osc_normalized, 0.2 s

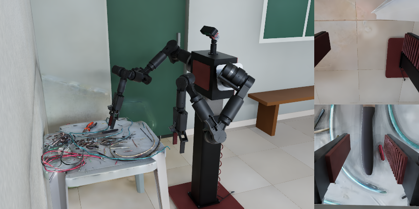R 623 -76 51, 31 1 -95, 6 -100 0, 44. L 375 452 104, 1 -2 -100, -2 -100 2, 86. Camera 937 1676 838, -32 -88 -34, -94 34 0

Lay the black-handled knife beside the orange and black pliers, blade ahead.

[-0.027, -0.001, 0.264, 0.000, 0.000, 0.000, -0.04, 0.000, 0.000, 0.000, 0.000, 0.000, 0.000, -1.00]
